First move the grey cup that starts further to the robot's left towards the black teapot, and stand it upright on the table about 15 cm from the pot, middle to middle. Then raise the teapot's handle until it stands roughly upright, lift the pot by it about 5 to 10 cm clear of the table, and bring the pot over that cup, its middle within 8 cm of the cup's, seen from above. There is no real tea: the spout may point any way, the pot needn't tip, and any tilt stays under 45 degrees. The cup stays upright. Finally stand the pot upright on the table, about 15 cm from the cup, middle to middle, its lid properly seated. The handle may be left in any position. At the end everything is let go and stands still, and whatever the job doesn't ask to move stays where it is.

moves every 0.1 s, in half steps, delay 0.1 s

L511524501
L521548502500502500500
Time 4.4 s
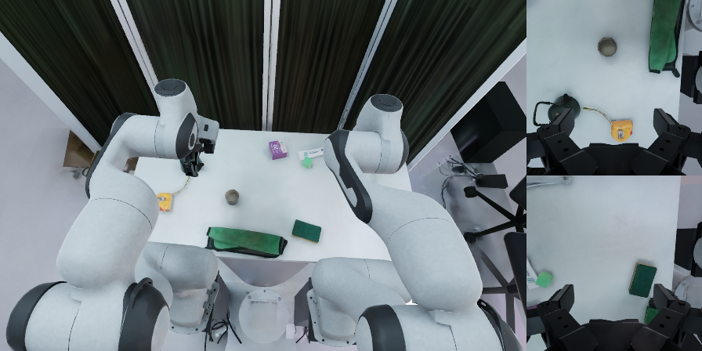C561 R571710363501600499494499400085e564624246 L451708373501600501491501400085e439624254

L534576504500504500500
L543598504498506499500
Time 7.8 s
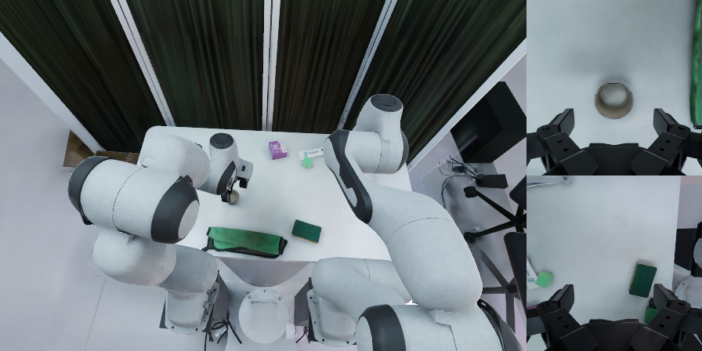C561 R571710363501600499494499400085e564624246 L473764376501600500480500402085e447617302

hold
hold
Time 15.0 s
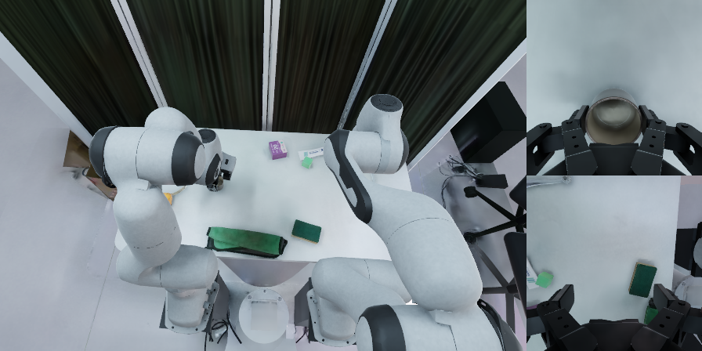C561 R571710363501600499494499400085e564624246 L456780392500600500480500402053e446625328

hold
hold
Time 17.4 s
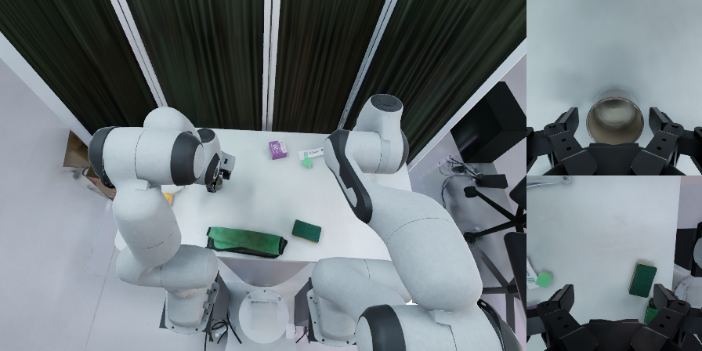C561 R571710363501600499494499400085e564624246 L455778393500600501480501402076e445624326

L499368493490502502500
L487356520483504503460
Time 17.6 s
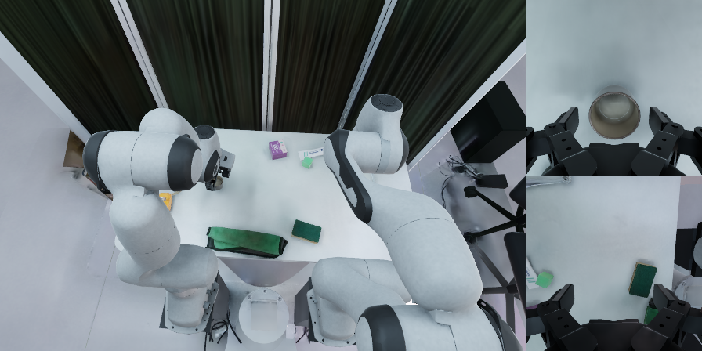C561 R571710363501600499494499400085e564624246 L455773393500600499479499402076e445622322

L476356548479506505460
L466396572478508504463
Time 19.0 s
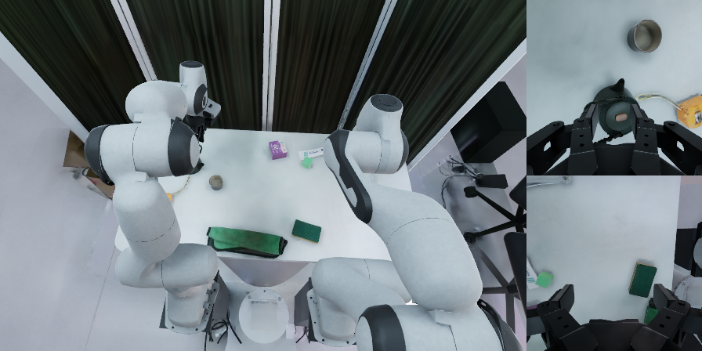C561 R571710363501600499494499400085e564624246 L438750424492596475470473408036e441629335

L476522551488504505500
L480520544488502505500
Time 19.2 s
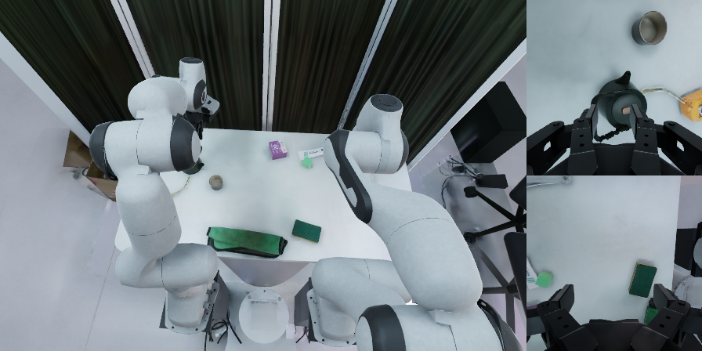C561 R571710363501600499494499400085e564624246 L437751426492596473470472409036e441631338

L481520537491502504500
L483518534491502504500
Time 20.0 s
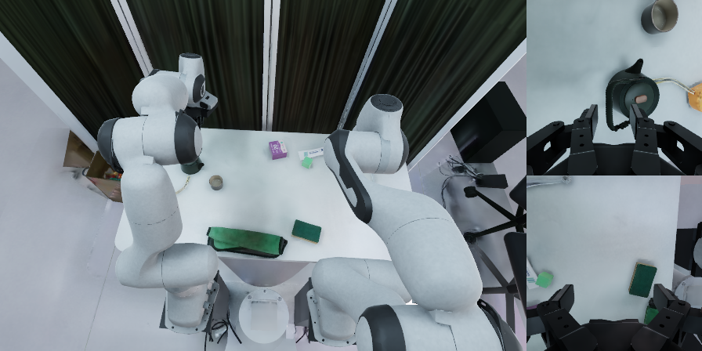C561 R571710363501600499494499400085e564624246 L434753433491595470469469410036e440637345

L492510512494502504500
L493508510495502504500
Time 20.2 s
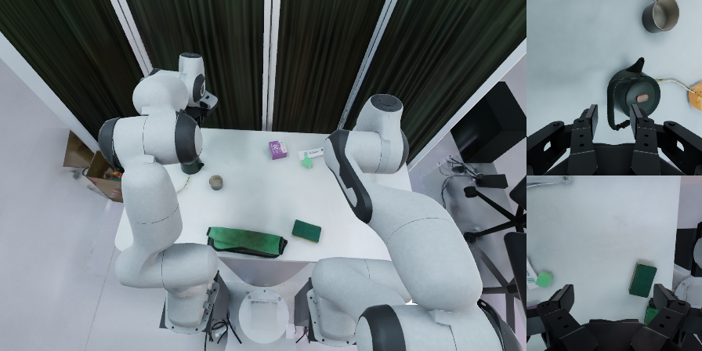C561 R571710363501600499494499400085e564624246 L433754433491595470469468410036e440637346

L493508510495502504500
L494508508
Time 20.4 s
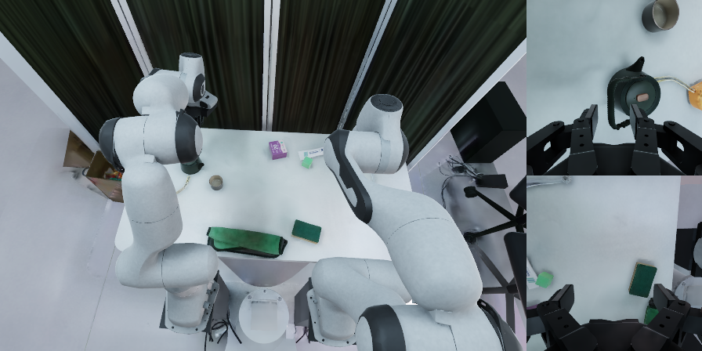C561 R571710363501600499494499400085e564624246 L433754434490594469469467411036e440638347

L496506507
L500504504
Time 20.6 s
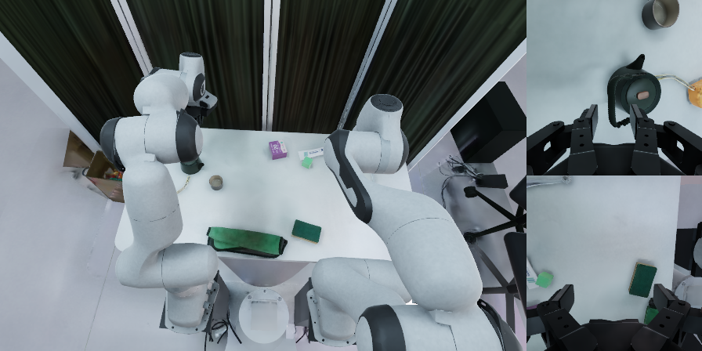C561 R571710363501600499494499400085e564624246 L432754434489594468469466411036e440639348

hold
hold
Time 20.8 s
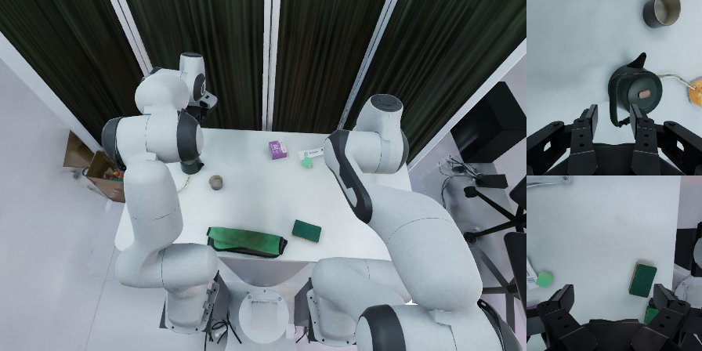C561 R571710363501600499494499400085e564624246 L432755435489594467469466411036e440640348

L501496498
L499496497
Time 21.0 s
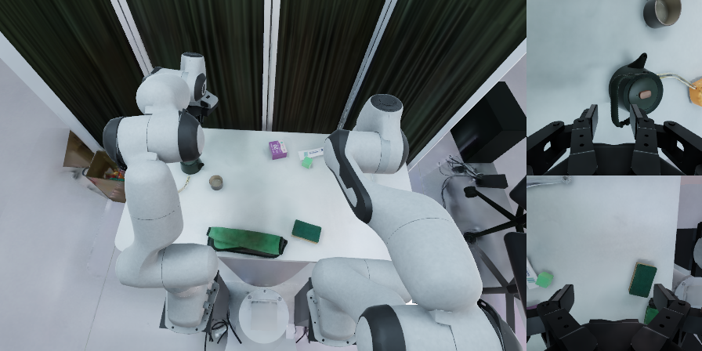C561 R571710363501600499494499400085e564624246 L433755435489594468468466412036e441640349

L499498497
L499498497
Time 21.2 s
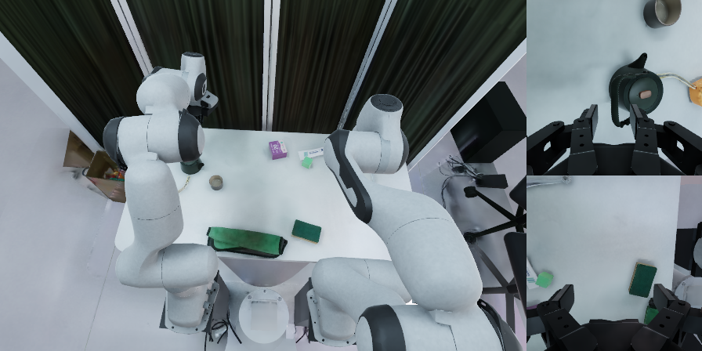C561 R571710363501600499494499400085e564624246 L432755435488594468469466412036e441640349

L500498496
L502498496
L502498496
L499520493
L497540487
L497540487
L495552488
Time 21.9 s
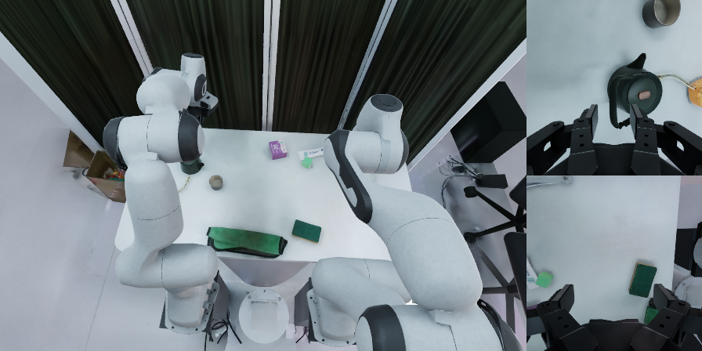C561 R571710363501600499494499400085e564624246 L432757434488593466469464412036e441640349

L494554490
L495554493
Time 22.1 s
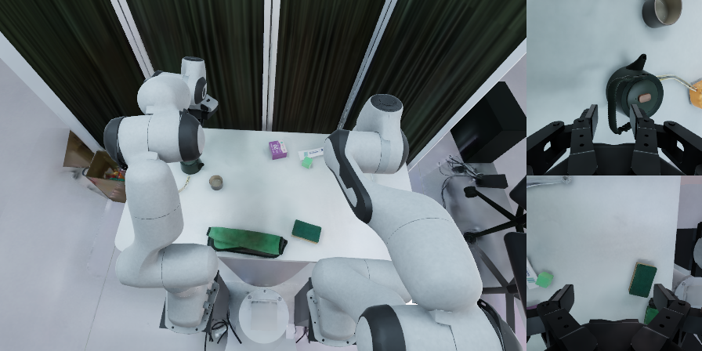C561 R571710363501600499494499400085e564624246 L432760433488593466469464412036e441641349

L494548490
L494542490
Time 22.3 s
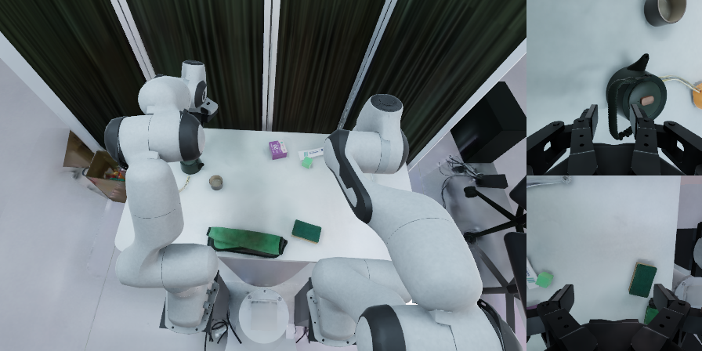C561 R571710363501600499494499400085e564624246 L432762432488593466468464412036e441641350

L494534490
L495528493
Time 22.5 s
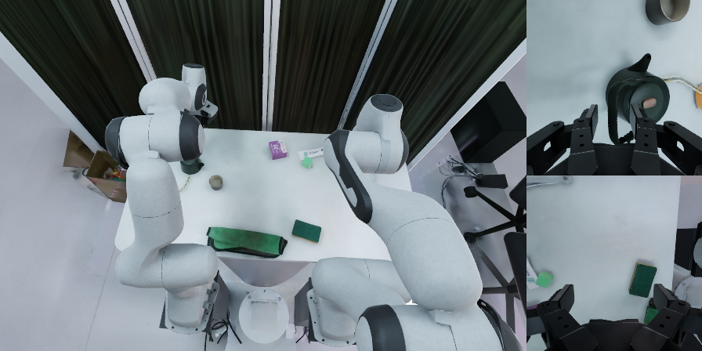C561 R571710363501600499494499400085e564624246 L431764431488593466468464412036e441642350

L495518493
L494512490
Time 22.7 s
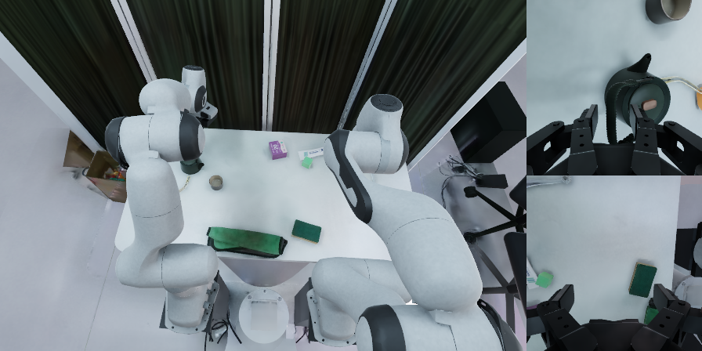C561 R571710363501600499494499400085e564624246 L431766430488593466468464412036e440642350

L493506487
L493504487
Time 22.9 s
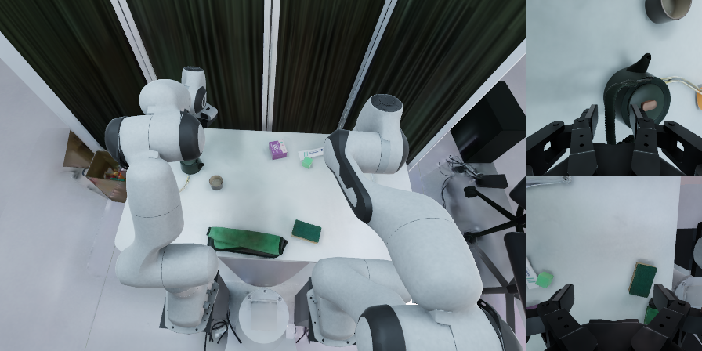C561 R571710363501600499494499400085e564624246 L431766429488593466468464412036e440642350

L495502488
L497500492
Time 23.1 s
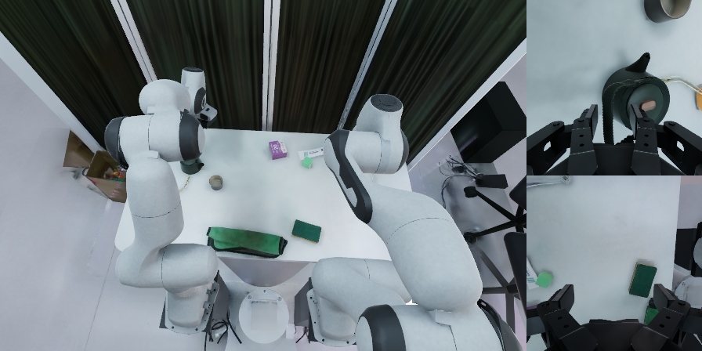C561 R571710363501600499494499400085e564624246 L430767429488593465469463412036e440641350

L498500495
L498500495
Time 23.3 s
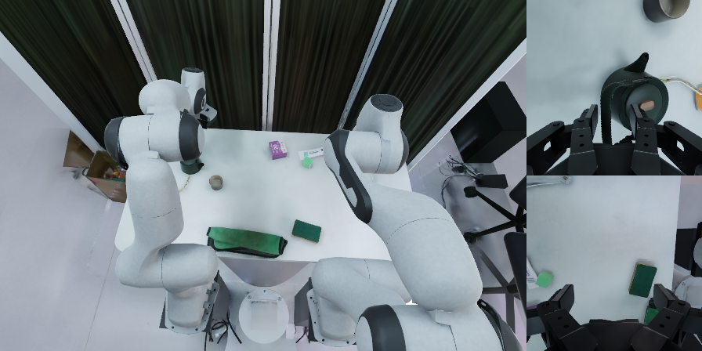C561 R571710363501600499494499400085e564624246 L430767429488593465469463412036e440641350

L497500496
L498500495
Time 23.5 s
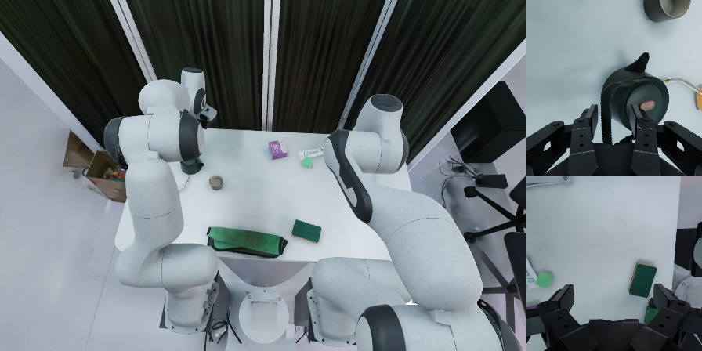C561 R571710363501600499494499400085e564624246 L430767429488593466469464412036e440641350

L500500496
hold
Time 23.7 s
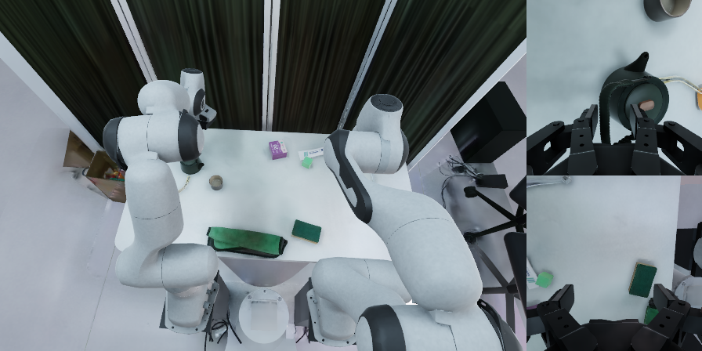C561 R571710363501600499494499400085e564624246 L430767428488594467469465412036e440640349

hold
hold
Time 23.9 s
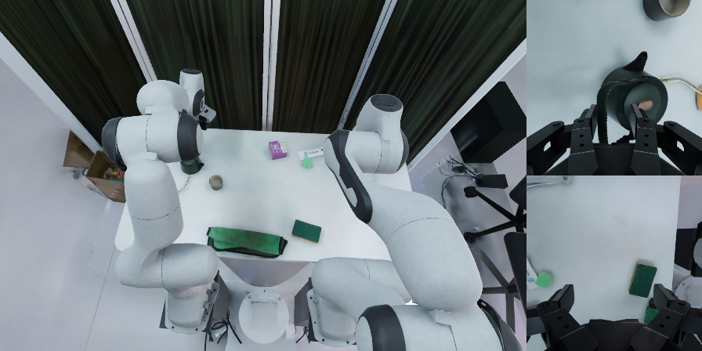C561 R571710363501600499494499400085e564624246 L430767428488594468469466411036e440640349

hold
hold
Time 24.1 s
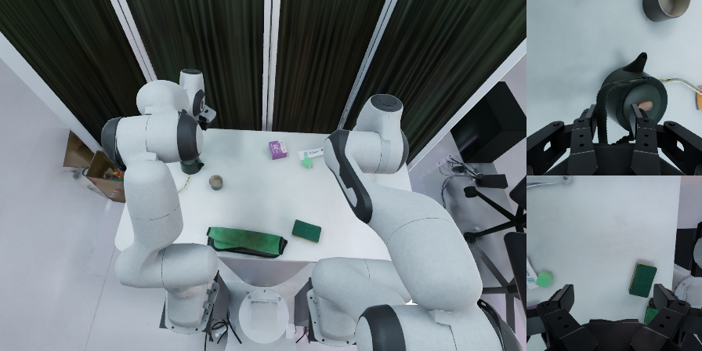C561 R571710363501600499494499400085e564624246 L430766428489594468468466411036e440640348

hold
hold
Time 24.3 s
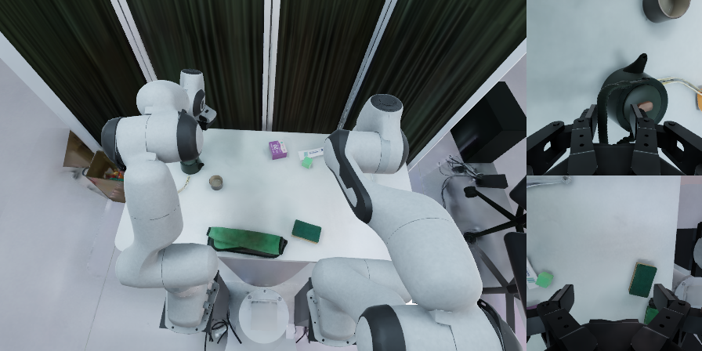C561 R571710363501600499494499400085e564624246 L430766428489594468468466412036e440640348

hold
L496498498
L496496495
L496492494
L496488491
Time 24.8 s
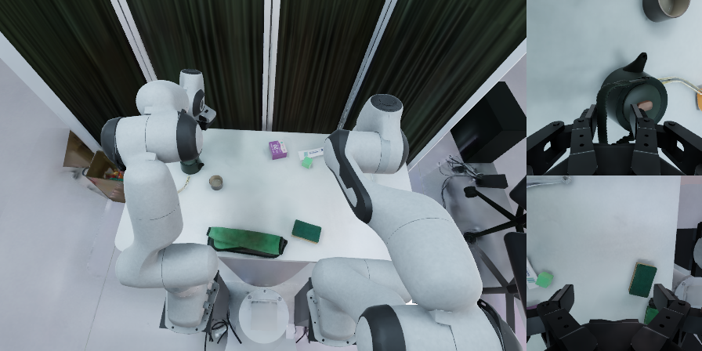C561 R571710363501600499494499400085e564624246 L430766428489594468468466411036e440640348

L496478487
L496468482
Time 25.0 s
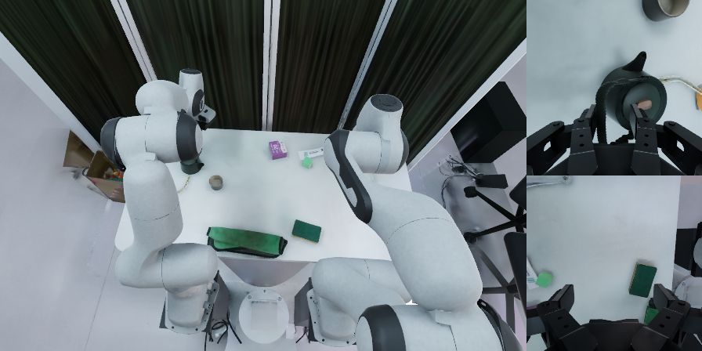C561 R571710363501600499494499400085e564624246 L429766428489594468469466411036e440639348

L493460474
L490454466
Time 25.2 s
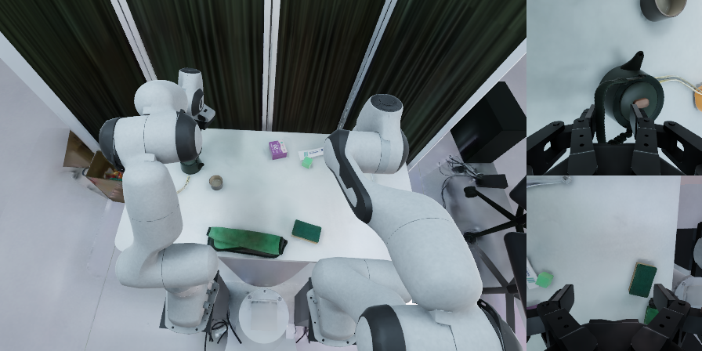C561 R571710363501600499494499400085e564624246 L429764427489594469469467411036e439638346

L489452456
L487454451
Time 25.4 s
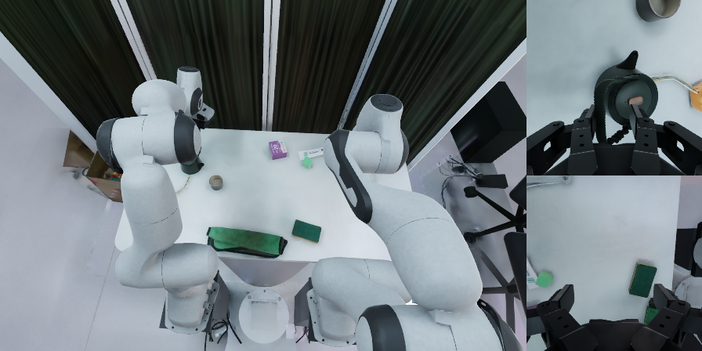C561 R571710363501600499494499400085e564624246 L429762426489595469469467411036e439636345

L487462451507502495500
L490472454516504490500
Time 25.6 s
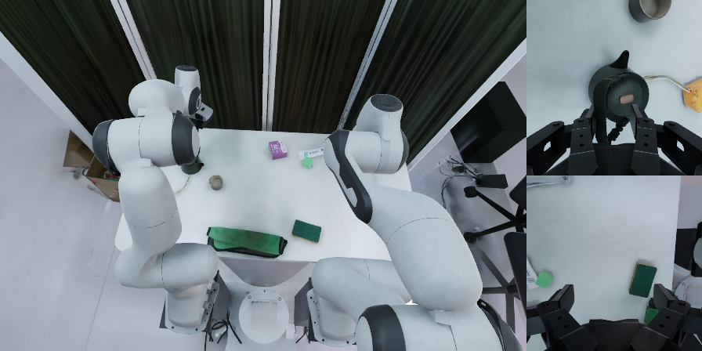C561 R571710363501600499494499400085e564624246 L428758423489595470470468410036e439633341

L492482462518504491500
L496488464524502488500
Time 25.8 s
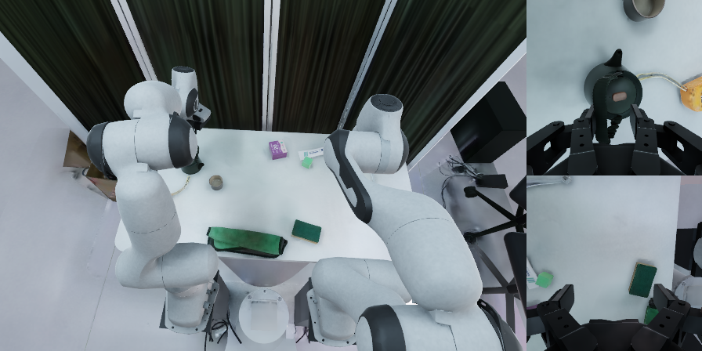C561 R571710363501600499494499400085e564624246 L426757422489596474469472409036e439631338

L500492469531502484500
L505494473525502486500
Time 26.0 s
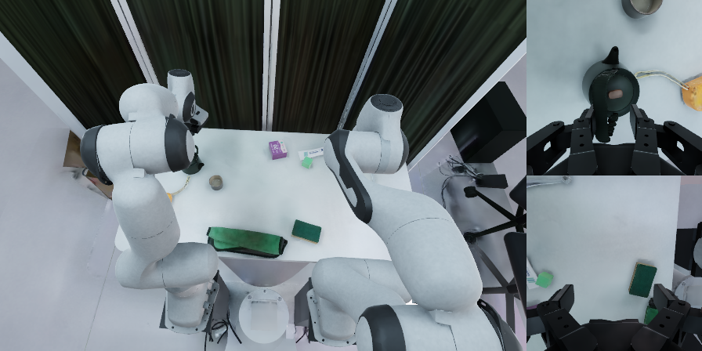C561 R571710363501600499494499400085e564624246 L425756421490598480468478408036e438628334

L506492471529502483500
L505492473531500482500
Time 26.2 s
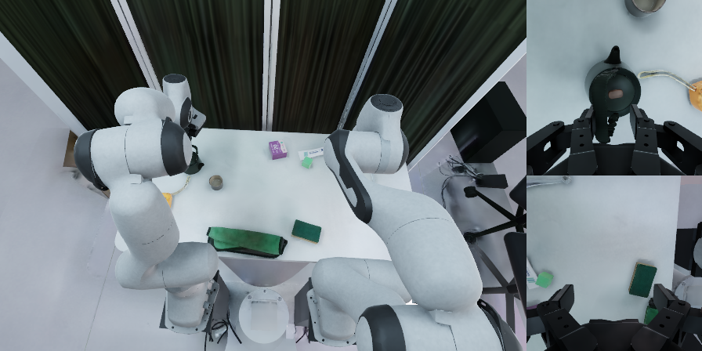C561 R571710363501600499494499400085e564624246 L425756419493599489467487407036e438626329

L506492479526500484500
L505494478514500489500
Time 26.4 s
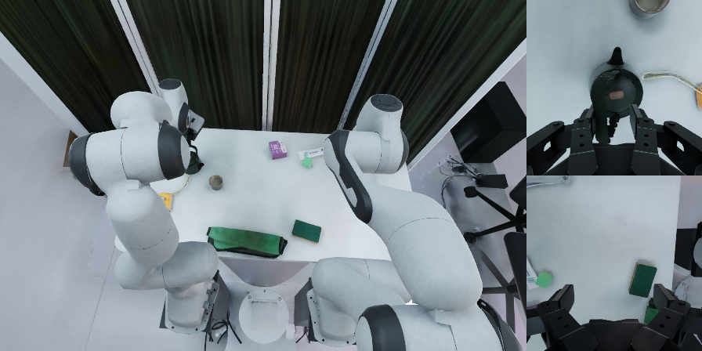C561 R571710363501600499494499400085e564624246 L425756418497600497466496406036e437624326

L505494485506500492500
L510494494504502493500
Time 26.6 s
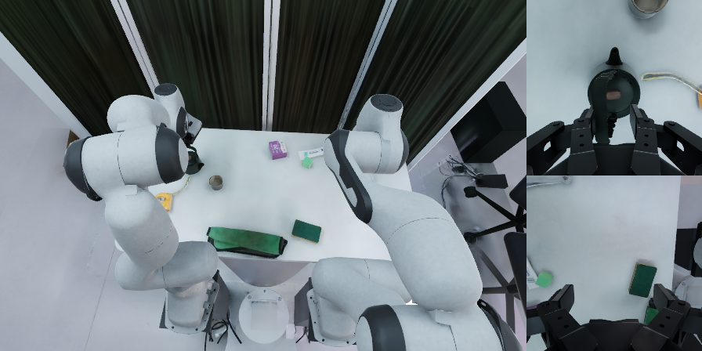C561 R571710363501600499494499400085e564624246 L424756417498600499467498406036e437623324

L510496498501502494500
L507498499
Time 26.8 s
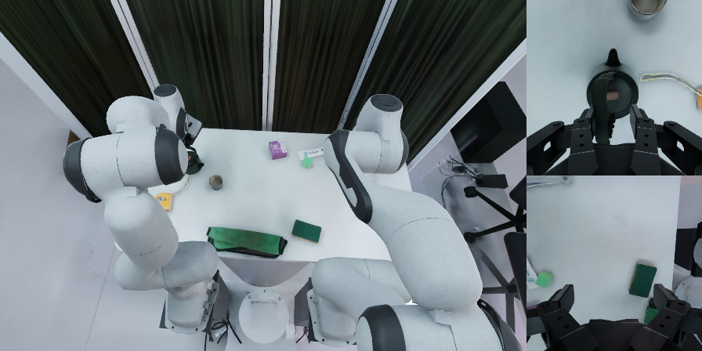C561 R571710363501600499494499400085e564624246 L425756417498600499466499406036e437623323

L504498500
hold
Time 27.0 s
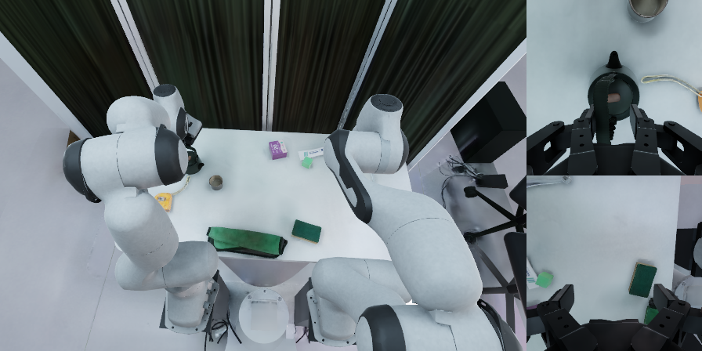C561 R571710363501600499494499400085e564624246 L426756417500600500466499406036e437623323

hold
hold
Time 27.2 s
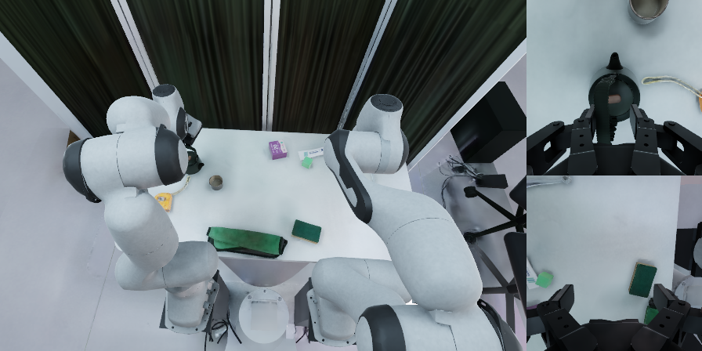C561 R571710363501600499494499400085e564624246 L426755417500600500466500406036e437623323

hold
L498500499500500500464
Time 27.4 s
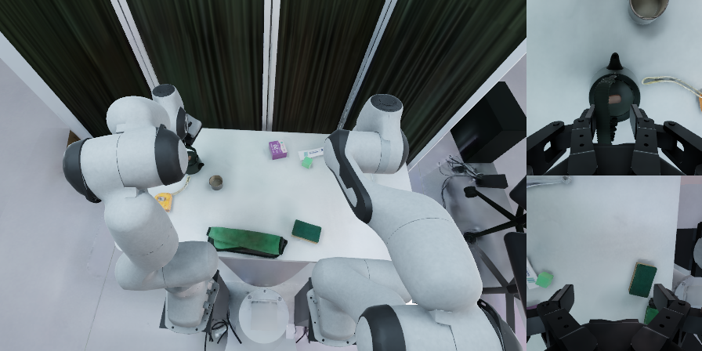C561 R571710363501600499494499400085e564624246 L426755417500600500466500406036e437623323

L499500497500500500464
L499500497500500500467
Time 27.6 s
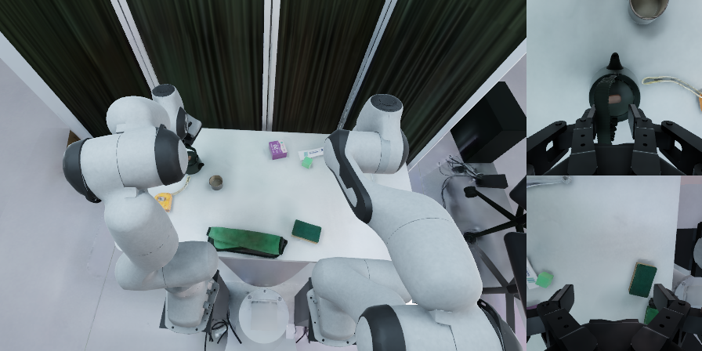C561 R571710363501600499494499400085e564624246 L426755417500600500466500406028e437623323

L499500497500500500476
L498500499500500500485
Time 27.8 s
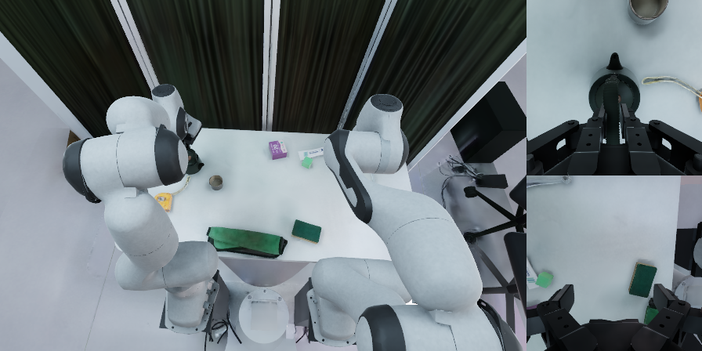C561 R571710363501600499494499400085e564624246 L426755417500600500466500406012e437622323

L498500499500498500490
L498500499500498500490
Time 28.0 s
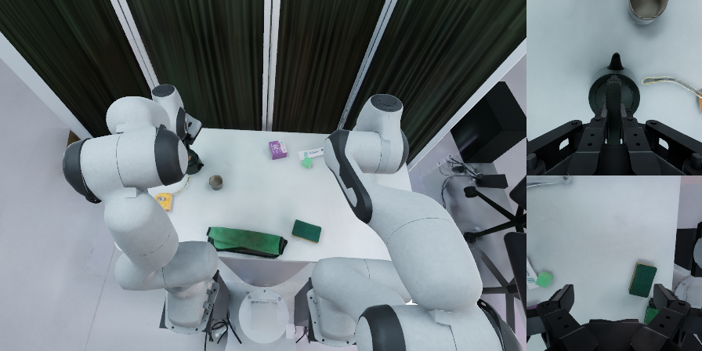C561 R571710363501600499494499400085e564624246 L426755417500600500465500406010e437622323

L498500499500498500490
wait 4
L500476500
L500452500
L502418501
